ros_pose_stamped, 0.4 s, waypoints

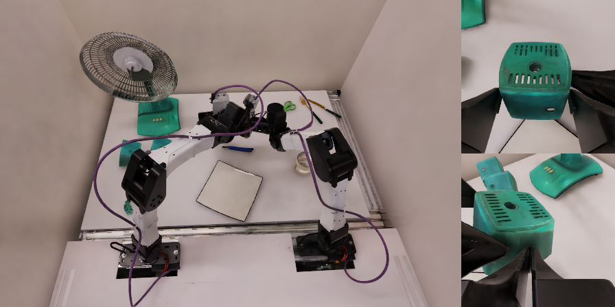R 437 9 163, 35 93 -9, 92 -36 -17, 0. L 405 59 193, 80 15 -58, 17 -99 -3, 78. Camera -210 42 964, 55 -3 -84, -5 -100 0
right_pose: {position: {x: 0.4369, y: 0.0088, z: 0.1630}, orientation: {x: -0.641, y: -0.369, z: -0.517, w: 0.431}}
right_gripper: {position: 0.0000}
left_pose: {position: {x: 0.4053, y: 0.0592, z: 0.1928}, orientation: {x: -0.886, y: -0.068, z: -0.456, w: 0.052}}
left_gripper: {position: 0.0776}

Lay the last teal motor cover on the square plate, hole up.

right_pose: {position: {x: 0.3710, y: 0.0233, z: 0.1644}, orientation: {x: -0.628, y: -0.391, z: -0.517, w: 0.431}}
left_pose: {position: {x: 0.3417, y: 0.0619, z: 0.1837}, orientation: {x: -0.943, y: -0.123, z: -0.305, w: 0.060}}
left_gripper: {position: 0.0547}
